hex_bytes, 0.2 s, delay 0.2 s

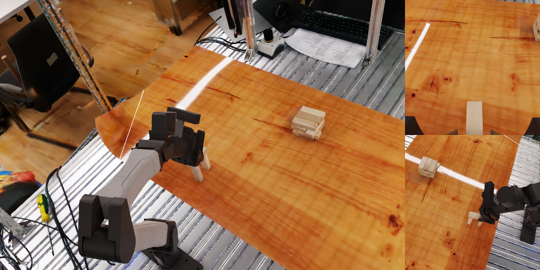R -204 903 714, 35 70 62, 87 0 -49, 46. Camera 1002, -15 74 65, 98 19 0

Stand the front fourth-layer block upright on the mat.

8A37FE7697D680B7FD6F3
